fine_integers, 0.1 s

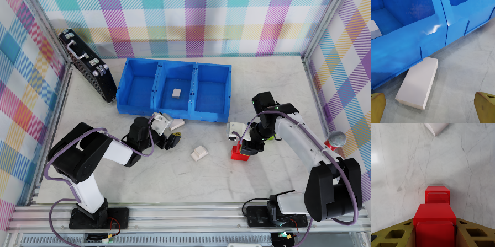R 224 -200 107, 4 34 -94, 99 -14 0, 31. L 335 64 46, 63 -62 -47, -70 -71 -1, 83. Camera -165 -12 950, 50 1 -87, -1 -100 -2
22370,-20015,10740,-21736,-18941,-3851,3102,33520,6423,4644,22233,-9138,13462,8274

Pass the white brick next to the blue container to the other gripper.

22536,-20281,10250,-21846,-18911,-3804,0,33924,6034,3745,22221,-9164,13434,8358
